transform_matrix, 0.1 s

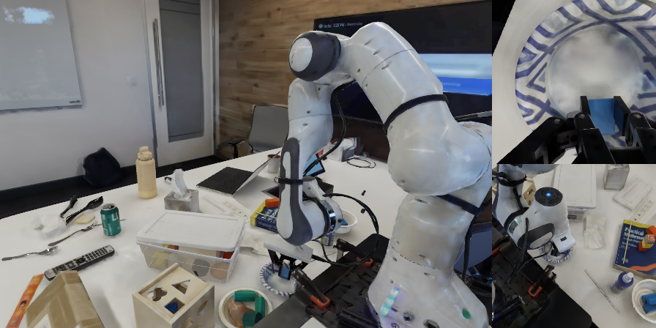R 335 -26 29, 5 3 -100, 91 40 6, 28. Camera -93 563 667, 69 -64 -35, -67 -74 4
matrix: -0.405 0.913 0.047 0.335 0.914 0.404 0.031 -0.026 0.009 0.055 -0.998 0.029; gripper: 0.028

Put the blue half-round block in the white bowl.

matrix: -0.405 0.913 0.048 0.335 0.914 0.404 0.032 -0.026 0.009 0.057 -0.998 0.029; gripper: 0.000
